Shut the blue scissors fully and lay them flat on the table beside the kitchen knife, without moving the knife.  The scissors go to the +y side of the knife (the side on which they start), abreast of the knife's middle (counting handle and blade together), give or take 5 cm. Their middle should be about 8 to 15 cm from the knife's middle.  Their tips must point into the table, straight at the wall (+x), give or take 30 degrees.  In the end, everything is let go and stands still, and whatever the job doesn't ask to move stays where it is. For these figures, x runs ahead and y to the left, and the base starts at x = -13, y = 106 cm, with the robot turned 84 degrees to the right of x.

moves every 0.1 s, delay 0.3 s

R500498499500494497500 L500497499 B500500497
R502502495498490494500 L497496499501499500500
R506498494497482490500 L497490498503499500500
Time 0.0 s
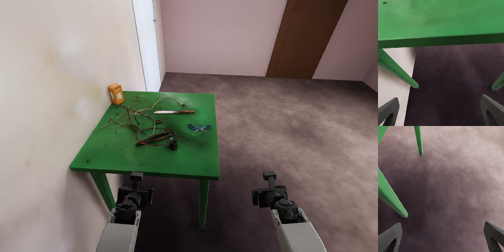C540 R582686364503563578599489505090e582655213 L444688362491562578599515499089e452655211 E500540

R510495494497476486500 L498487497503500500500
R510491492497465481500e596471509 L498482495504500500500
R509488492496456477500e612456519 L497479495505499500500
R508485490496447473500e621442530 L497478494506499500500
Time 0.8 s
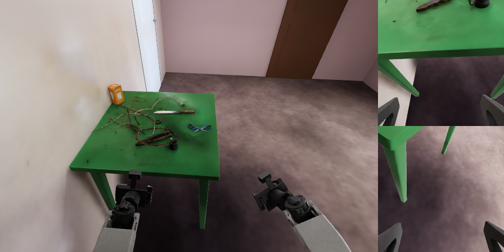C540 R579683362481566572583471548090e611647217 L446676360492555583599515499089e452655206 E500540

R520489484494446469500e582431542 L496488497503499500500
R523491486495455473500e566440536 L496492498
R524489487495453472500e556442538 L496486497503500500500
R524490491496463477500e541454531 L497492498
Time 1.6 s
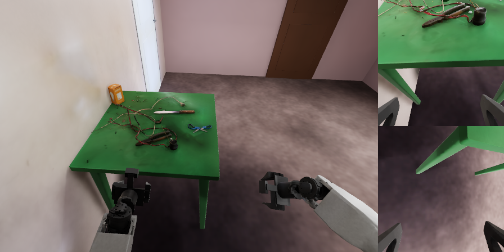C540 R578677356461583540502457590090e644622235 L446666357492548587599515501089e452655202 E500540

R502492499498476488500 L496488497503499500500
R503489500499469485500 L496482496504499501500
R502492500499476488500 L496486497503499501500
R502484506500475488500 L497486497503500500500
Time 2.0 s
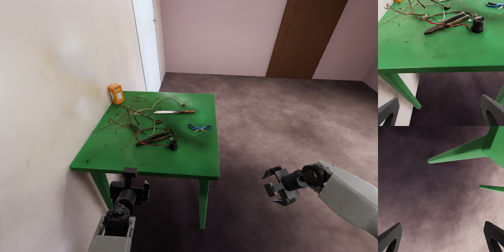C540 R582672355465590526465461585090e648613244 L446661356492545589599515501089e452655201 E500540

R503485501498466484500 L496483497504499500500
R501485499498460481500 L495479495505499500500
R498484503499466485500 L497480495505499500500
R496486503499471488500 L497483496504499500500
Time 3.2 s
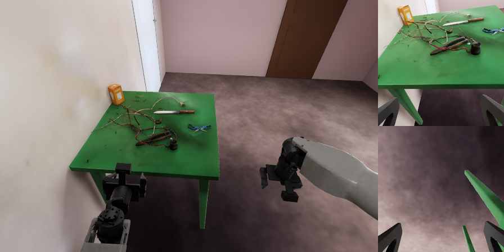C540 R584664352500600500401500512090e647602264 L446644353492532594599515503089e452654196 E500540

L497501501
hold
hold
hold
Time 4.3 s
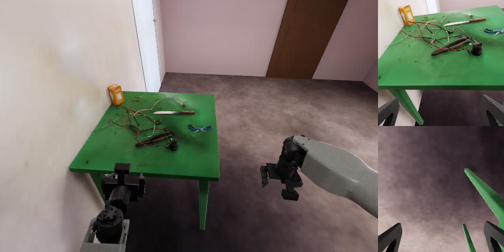C540 R584663352500600500401500512090e647602264 L445644353492532594599515504089e452654196 E500540

B520502505
B520502504
B520503504
B519503504
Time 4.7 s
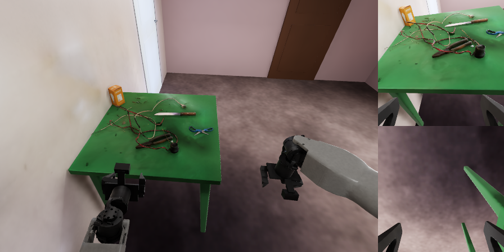C540 R584663352500600501401500512090e647602264 L445644353491532594599515504089e452654196 E500540

B519503504
B519502505
B519502505
B520502504
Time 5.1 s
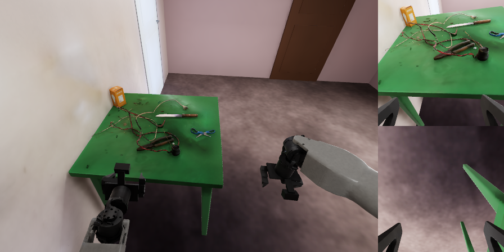C540 R584663352500600501401500512090e647602264 L445644353491532594599515504089e452654196 E500540

B520502504
B520503504
B519503504
B519503505
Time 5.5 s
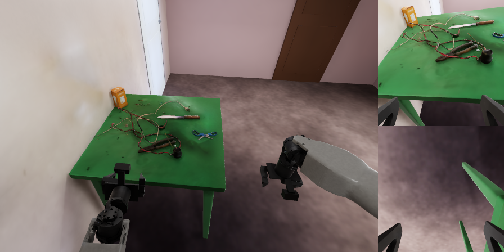C540 R584663352500600501401500512090e647602264 L445644353491532594599515504089e452654196 E500540

B519502505
B519502504
B519502504
B520502504
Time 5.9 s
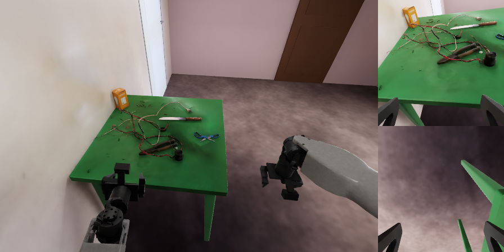C540 R584663352500600501401500512090e647602264 L445644353491532594599515504089e452654196 E500540

B520503504
B520503504
B520503505
B519502505
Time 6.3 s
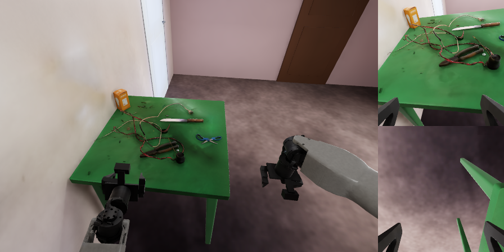C540 R584663352500600501401500512090e647602264 L445644353491532594599515504089e452654196 E500540

B519502504
B519502504
B519502504
B519502504
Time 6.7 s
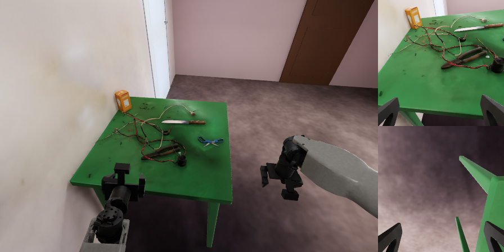C540 R584663352500600501401500512090e647602264 L445644353491532594599515504089e452654196 E500540

B519503504
B519503504
B520503505
B520502505
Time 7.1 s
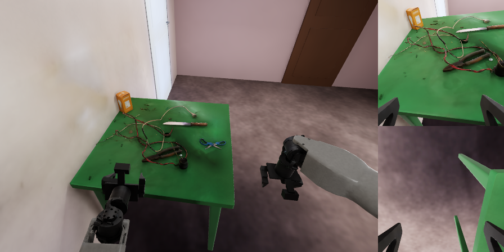C540 R584663352500600501401500512090e647602264 L445644353491532594599515504089e452654196 E500540

B520502504
B520502504
B519502504
B519502504
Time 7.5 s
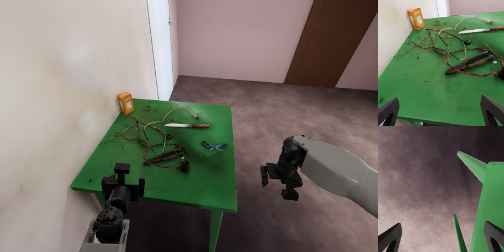C540 R584663352500600501401500512090e647602264 L445644353491532594599515504089e452654196 E500540

B519503504
B519503505
B520503505
B520502504
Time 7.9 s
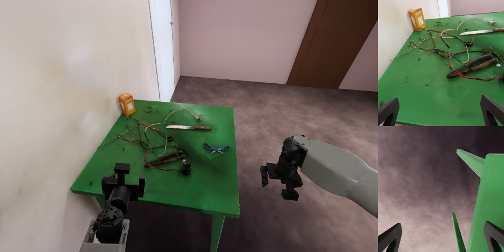C540 R584663352500600501401500512090e647602264 L445644353491532594599515504089e452654196 E500540

B520502504
B519502504
B519502504
B519502505
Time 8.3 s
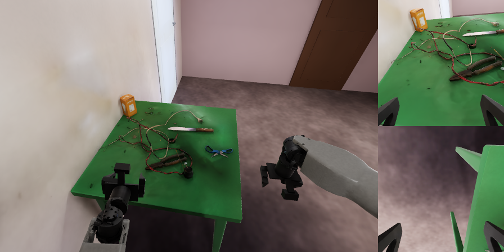C540 R584663352500600501401500512090e647602264 L445644353491532594599515504089e452654196 E500540

B519503504
B520503504
B520503504
B520502504
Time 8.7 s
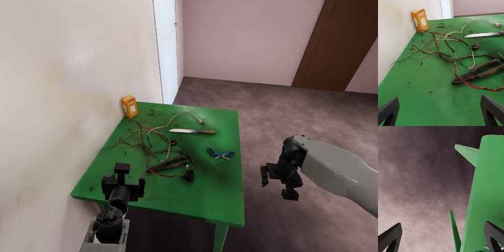C540 R584663352500600501401500512090e647602264 L445644353491532594599515504089e452654196 E500540

B519502504
B519502505
B519502505
B519502504
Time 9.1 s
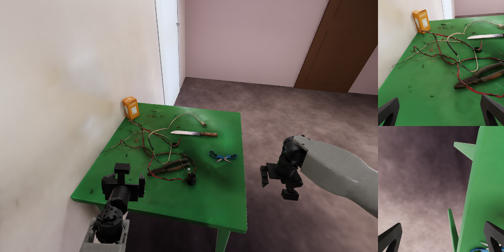C540 R584663352500600501401500512090e647602264 L445644353491532594599515504089e452654196 E500540

B520502504
B520503504
B520503504
B520503505
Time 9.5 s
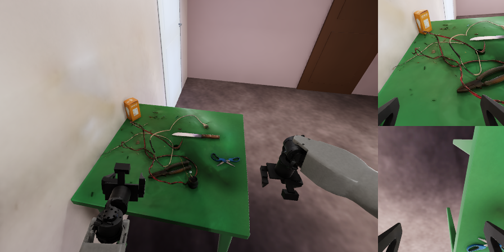C540 R584663352500600501401500512090e647602264 L445644353491532594599515504089e452654196 E500540

B519502505
B519502504
B519502504
B519502504
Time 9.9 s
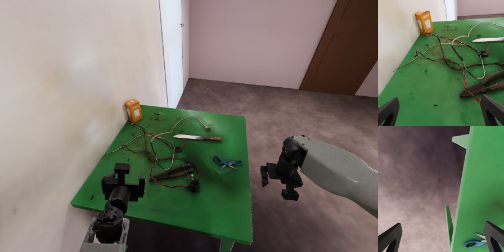C540 R584663352500600501401500512090e647602264 L445644353491532594599515504089e452654196 E500540

B520502504
B520502504
B520503504
B520503505
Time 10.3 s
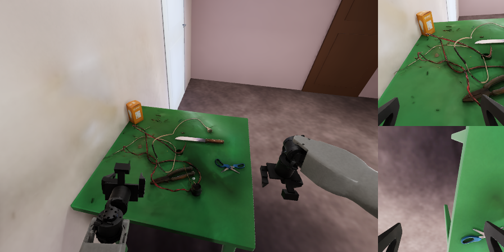C540 R584663352500600501401500512090e647602264 L445644353491532594599515504089e452654196 E500540

B519503505
B519502504
B519502504
B519502504
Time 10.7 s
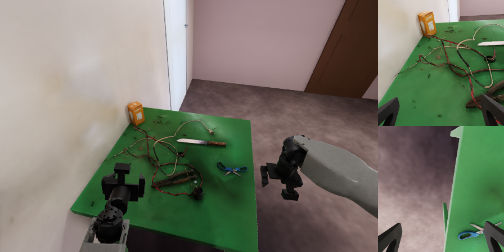C540 R584663352500600501401500512090e647602264 L445644353491532594599515504089e452654196 E500540

B520502504
B520502504
B520502504
B520503505
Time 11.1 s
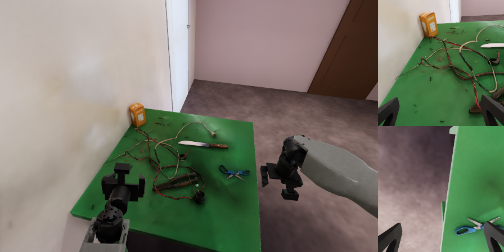C540 R584663352500600501401500512090e647602264 L445644353491532594599515504089e452654196 E500540

B519503505
B519503504
B519502504
B519502504
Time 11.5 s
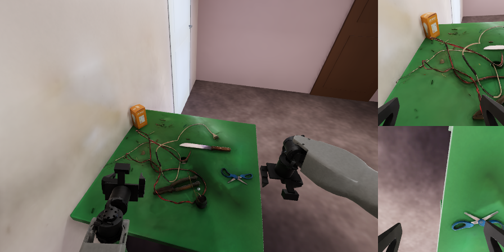C540 R584663352500600501401500512090e647602264 L445644353491532594599515504089e452654196 E500540

B520502504
B520502505
B520502504
B520502504
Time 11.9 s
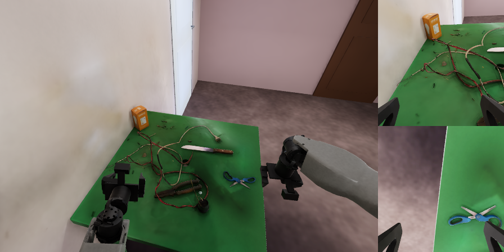C540 R584663352500600501401500512090e647602264 L445644353491532594599515504089e452654196 E500540

B519503504
B519503504
B519503504
B519502505
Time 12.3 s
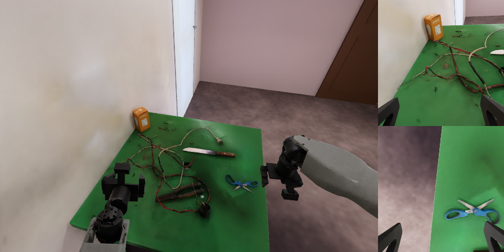C540 R584663352500600501401500512090e647602264 L445644353491532594599515504089e452654196 E500540

B520502505
B520502504
B520502504
B520502504
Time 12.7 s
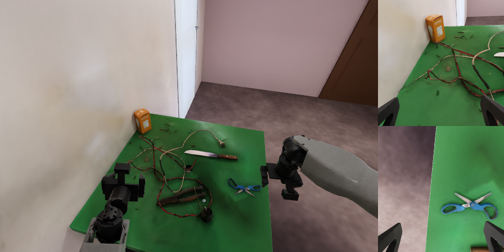C540 R584663352500600501401500512090e647602264 L445644353491532594599515504089e452654196 E500540

B519502504
B519502504
B519503505
B515502503
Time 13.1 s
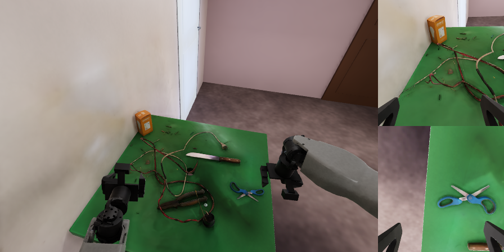C540 R584663352500600501401500512090e647602264 L445644353491532594599515504089e452654196 E500540

B510502502
B505501501
hold
hold
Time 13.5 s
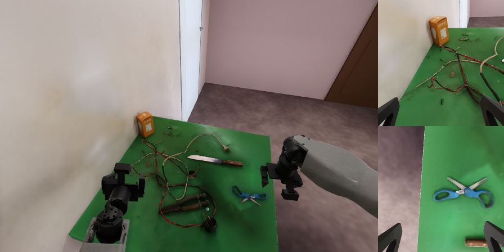C540 R584663352500600501401500512090e647602263 L445644353491532594599515504089e452654196 E500540

hold
R494509502
R487518503500501500500
R481528504499502501500
R476534503e485509512
R480532502499502500500e488505512
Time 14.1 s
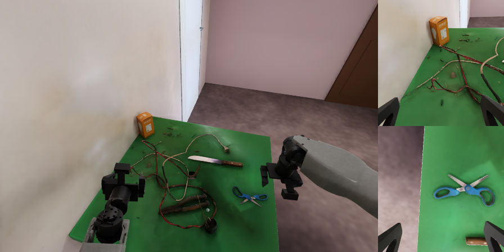C540 R584664354501600501401501512090e646603264 L445644353491532594599515504089e452654196 E500540

R485528504
R486524511501502500500
R487523508
R487524503
